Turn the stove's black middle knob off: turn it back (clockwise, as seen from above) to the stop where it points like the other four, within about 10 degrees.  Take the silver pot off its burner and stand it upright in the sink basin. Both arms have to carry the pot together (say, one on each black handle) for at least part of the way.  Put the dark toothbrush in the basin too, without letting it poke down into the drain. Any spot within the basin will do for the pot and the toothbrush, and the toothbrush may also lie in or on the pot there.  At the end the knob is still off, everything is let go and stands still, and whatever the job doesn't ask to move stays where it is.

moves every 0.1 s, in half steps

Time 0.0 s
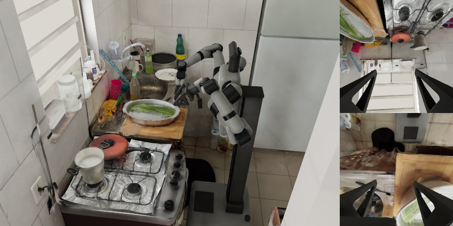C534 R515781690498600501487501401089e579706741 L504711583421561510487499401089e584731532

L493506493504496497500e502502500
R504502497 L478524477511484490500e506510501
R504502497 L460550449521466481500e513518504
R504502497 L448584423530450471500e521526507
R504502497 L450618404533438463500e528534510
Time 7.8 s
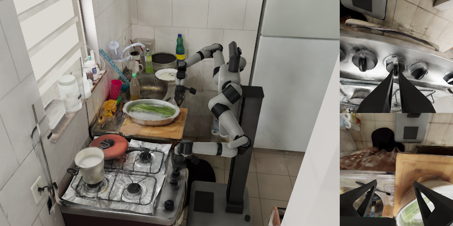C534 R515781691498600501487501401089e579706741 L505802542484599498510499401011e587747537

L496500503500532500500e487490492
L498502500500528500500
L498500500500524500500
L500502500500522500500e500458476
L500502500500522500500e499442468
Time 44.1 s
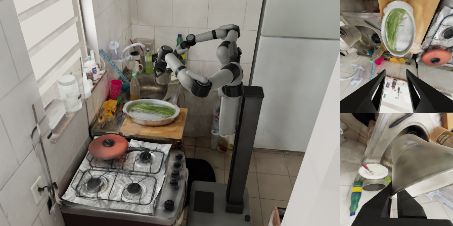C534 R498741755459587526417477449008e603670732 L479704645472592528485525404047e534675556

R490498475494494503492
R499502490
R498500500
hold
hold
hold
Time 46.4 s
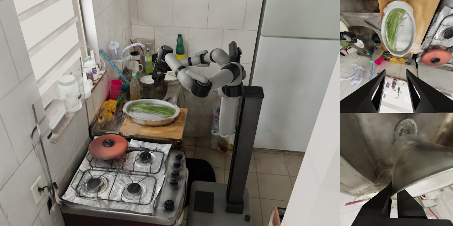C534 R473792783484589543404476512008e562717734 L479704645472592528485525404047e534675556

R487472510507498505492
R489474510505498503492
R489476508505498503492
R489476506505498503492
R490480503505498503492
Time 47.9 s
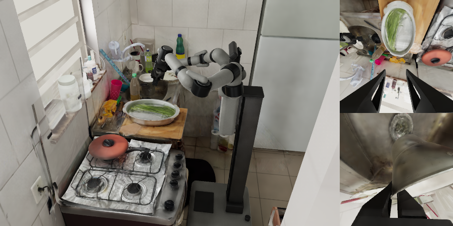C534 R470790785481587546404473512008e561717733 L479704645472592528485525404047e534675556

R501522496
R501522494
R501520494
R499520494
R499520494500498498492
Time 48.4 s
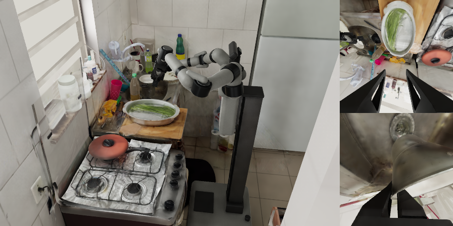C534 R470792785482587546404474512008e560719732 L479704645472592528485525404047e534675556

R499522494
R501522492
R501522492
R501522494
R501522494
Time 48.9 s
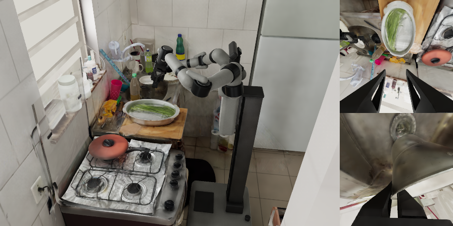C534 R470794785482587546404474511008e559720731 L479704645472592528485525404047e534675556

R501522494
R501522492
R501522492
R501520492
R501520492
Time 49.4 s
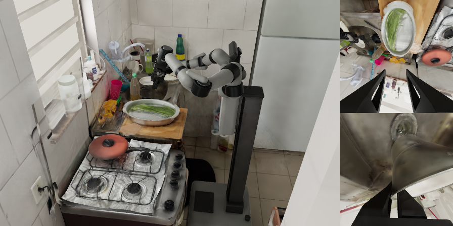C534 R470797785482587546404474511008e558721731 L479704645472592528485525404047e534675556

R501522494
R501522494
R501522492
R501522490
R501524490
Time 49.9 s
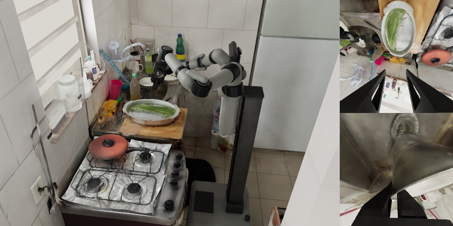C534 R470799785482587546404474511008e557723730 L479704645472592528485525404047e534675556

R501524492
R503524492
R503522492
R503522490
R501522490
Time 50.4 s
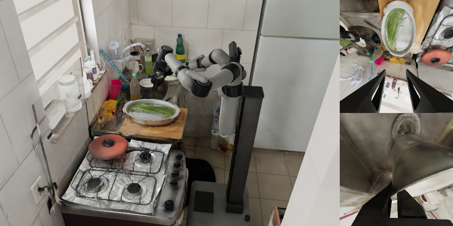C534 R470802785482587546404474511008e556724729 L479704645472592528485525404047e534675556

R501522492
R501522492
R503524490
R504528487
R506530487
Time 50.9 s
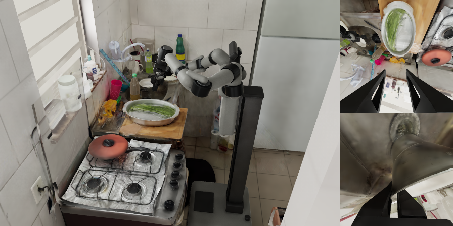C534 R469802786481586547405472511008e555725728 L479704645472592528485525404047e534675556

R506530487495498497492
R508528485495498495492
R510530482497498494492
R510530482497498494492
R500500500500500500492
R500500500
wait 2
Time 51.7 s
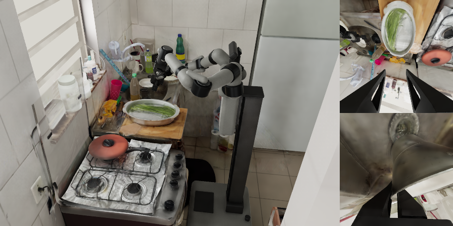C534 R469802786480586547405472511008e555725728 L479704645472592528485525404047e534675556

R500502500500500500540
R500502498500500500540
R508508497497500496532
R519530489497500492511
R517530493497500492500
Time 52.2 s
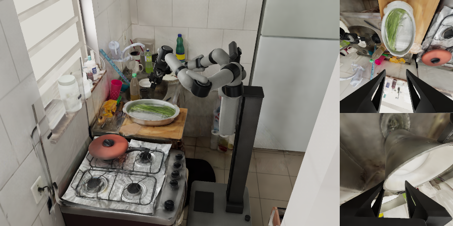C534 R466797788477584548406468511046e554724728 L479704645472592528485525404047e534675556

R515524494497500494500
R507512495
R504506497
R501488492
R503474490
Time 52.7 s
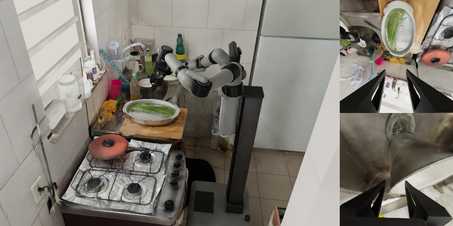C534 R468799786479586547405471511046e556723729 L479704645472592528485525404047e534675556

R510442488
R523420493
R540404500
R552398509
R547414515
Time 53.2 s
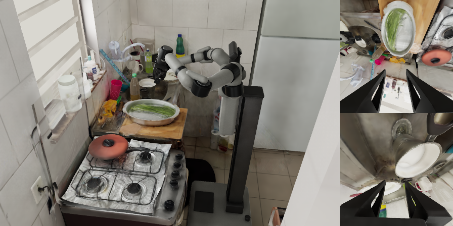C534 R475782781479586546405471510046e568711737 L479704645472592528485525404047e534675556

R539436517
R521470507
R508490501
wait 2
R497498496
R497498496
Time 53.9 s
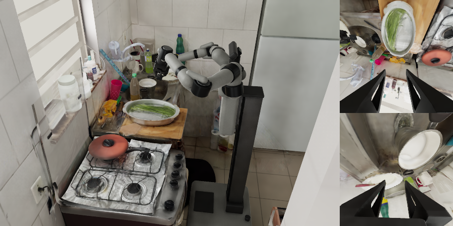C534 R479776783479586547405471511046e573705739 L479704645472592528485525404047e534675556

hold
hold
R496502488496502503500e500500500
R494512458485508506500e500504500
R494526416471516508500e502508500
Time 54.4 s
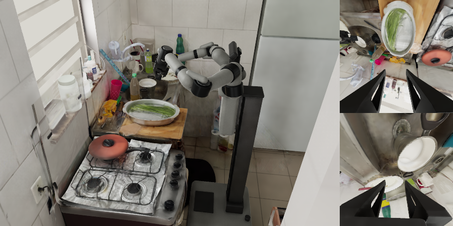C534 R478777777478588542407468518046e573705739 L479704645472592528485525404047e534675556

R500538379459522508500e502512502
R517550354450528501500e504516501
R535556341447530494500e504518501
R549550341448528487500e504518501
R555536354455522482500e504514501
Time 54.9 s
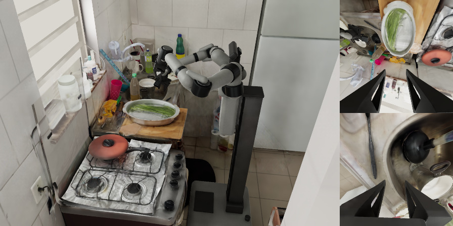C534 R484787739487599504415486551046e574708739 L479704645472592528485525404047e534675556

R552526385465518483500e504512501
R536514432480510487500e502508500
R516508473493504495500e502506500
R504504497
hold
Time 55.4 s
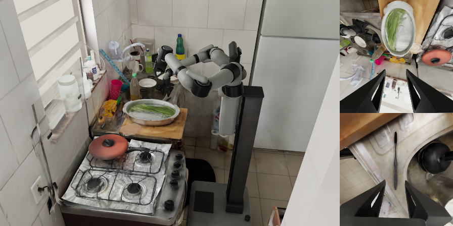C534 R491790727494600493418499557046e574709739 L479704645472592528485525404047e534675556

hold
hold
R500506500500500500481
R500508500500500500481
R498510502500498500490
R498512500
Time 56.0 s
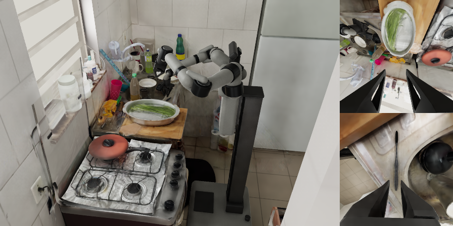C534 R491791726495600492418500557027e574710739 L479704645472592528485525404047e534675556

R498512498
R498512500
R496512501
R496512503
R496512503500496502500
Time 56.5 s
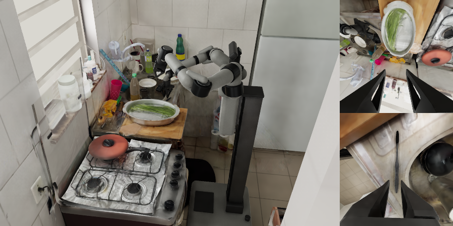C534 R491793726495599491417501556027e574711739 L479704645472592528485525404047e534675556

R496512503
R496512503
R496512503
R494512501
R496514503
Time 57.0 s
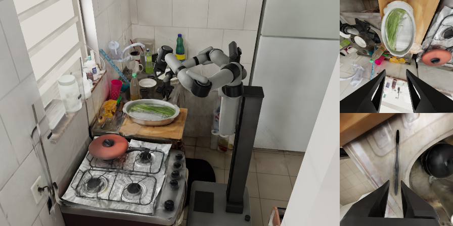C534 R491795726495599491417501556027e573713739 L479704645472592528485525404047e534675556

R496512503502496502500
R496510503
R496510503
R498514500
R500516500
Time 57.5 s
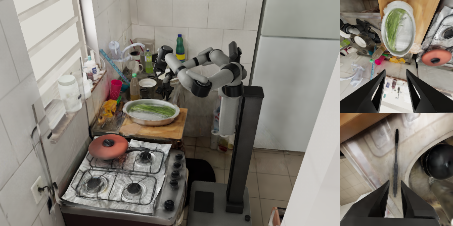C534 R490797726494599491416500555027e573714738 L479704645472592528485525404047e534675556

R498514502
R498514502
R498514502
R498514500
R498514502
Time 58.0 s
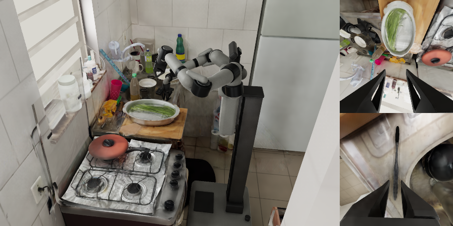C534 R490799726494599491416500555027e573715738 L479704645472592528485525404047e534675556

R498514502
R498514502
R498514500
R498512500
R498514500
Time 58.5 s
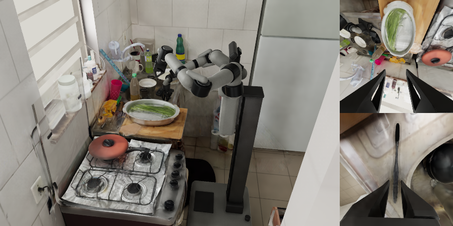C534 R490801726494599491416500555027e572717738 L479704645472592528485525404047e534675556

R498514502
R498514502
R500500500500500500500
hold
R500500500
R500498502
hold
R500496502500500500473
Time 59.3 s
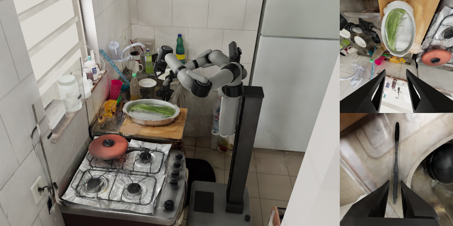C534 R490802726494599491416500555027e572717738 L479704645472592528485525404047e534675556

R500494500500500500473
R500496500500500500486
R500498502502500500490
R501498504502500500490
R500498502500500500490
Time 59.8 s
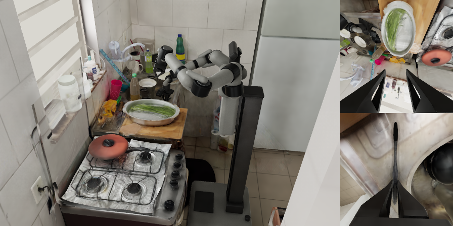C534 R490802725495599491417501555011e573717738 L479704645472592528485525404047e534675556

hold
R505498509
R508496515
R514474524
R515454530
R512424539
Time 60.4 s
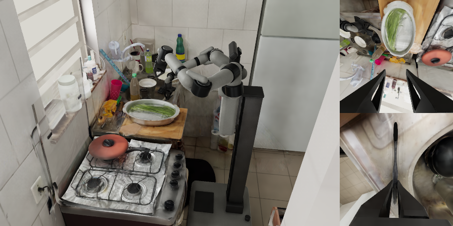C534 R495797730496599490417502555011e576712739 L479704645472592528485525404047e534675556

R510406539
R500414530
R499436522
R503470508
R500488500
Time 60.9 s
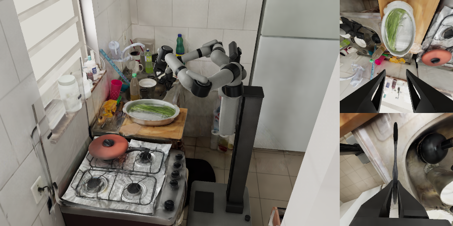C534 R495782736495600492417500556011e580701741 L479704645472592528485525404047e534675556

hold
R499498496
R498498498
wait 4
R487498508503500506490e498502500
R455496535508500515490e490514499
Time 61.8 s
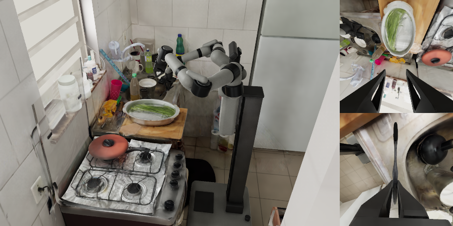C534 R494782736494599491416499555011e579702741 L479704645472592528485525404047e534675556

R414492573518502528490e479530497
R382486606526506541490e467546495
R376488617527506545490e462556491
R385494626529508544490e458564486
R407508625528510538490e457566480
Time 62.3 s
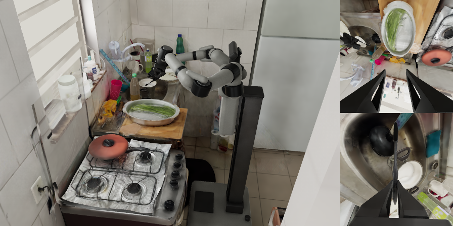C534 R466776766460590516427458554011e571712739 L479704645472592528485525404047e534675556

R431518611525510533490e458564476
R453528596520510525490e462560475
R475538574515510518490e466552475
R489542550510508513490e475540479
R495534523507504507490e486526486
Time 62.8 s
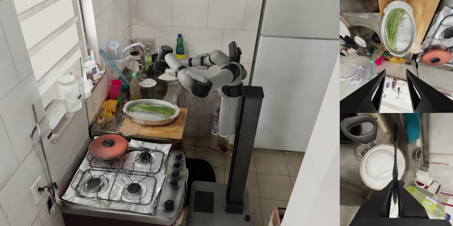C534 R458782786446578532440438551011e563723734 L479704645472592528485525404047e534675556

R499518508e493514493
R498506502
R501502504
R500504502
R500504502
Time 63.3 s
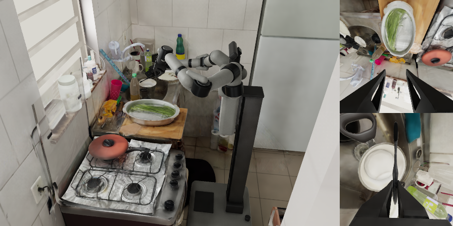C534 R457782787446577533441437551011e563724733 L479704645472592528485525404047e534675556

R500504502
R500504502
hold
hold
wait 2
R500504502
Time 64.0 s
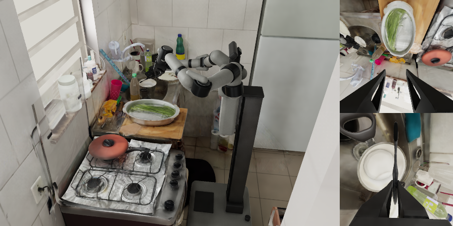C534 R457783787446577533441437550011e562725733 L479704645472592528485525404047e534675556

R498508502
R498510502
R496508501
R496504503
R496506503
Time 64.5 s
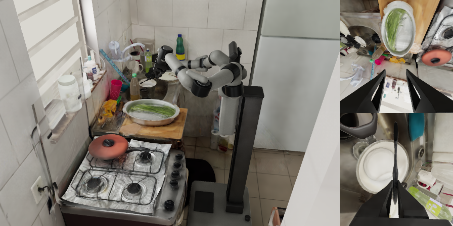C534 R458786788446577533441437551011e561726732 L479704645472592528485525404047e534675556

R494504503
R494506501
R494502499
R494498499
R494496501
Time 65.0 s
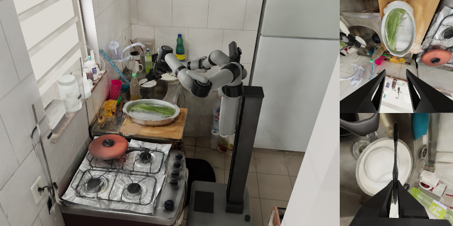C534 R458789788447578533441438551011e560727730 L479704645472592528485525404047e534675556

R494500501
R494502501
R494500499
R494500499
R494498501
